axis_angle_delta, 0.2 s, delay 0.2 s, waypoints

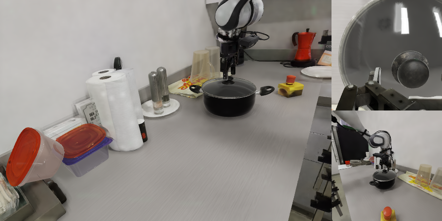R 604 -229 155, -3 0 -100, -1 100 0, 83. Camera 273 594 441, 61 -66 -44, -77 -63 -12

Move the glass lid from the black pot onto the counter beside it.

position: 0.2 0.4 -0.1; rotation: 0.34 -0.90 -0.28 2.2
